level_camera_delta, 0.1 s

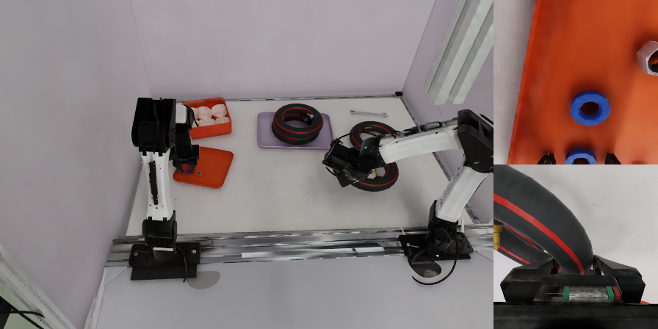R 331 846 810, 10 73 67, -88 38 -28, 43. L -212 924 894, 0 100 -2, 100 0 8, 32. Camera 939, 0 71 71, 100 0 0

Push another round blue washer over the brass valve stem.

R455504498499460500489 L500500500500500500483
